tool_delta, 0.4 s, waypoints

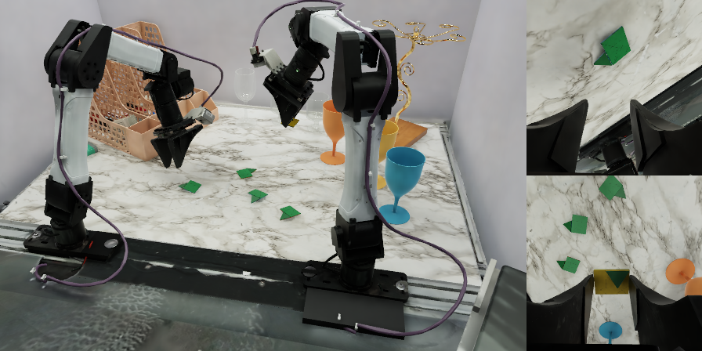R 59 488 976, -45 87 20, 41 1 91, 39. L -227 611 965, 29 92 -27, 69 -40 -60, 49. Camera 687, 0 56 83, 100 0 0

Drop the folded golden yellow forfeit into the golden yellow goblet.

R446557387466533541495 L517508509537472573513
